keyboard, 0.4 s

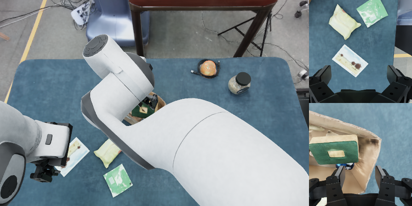R -33 658 275, 31 95 -4, 89 -30 -35, 46. L -274 570 81, -2 100 -3, -1 -3 -100, 85. Camera 866, 0 92 39, 100 0 0

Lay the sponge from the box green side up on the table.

R> a9 f4 w7 q2 l1 x1
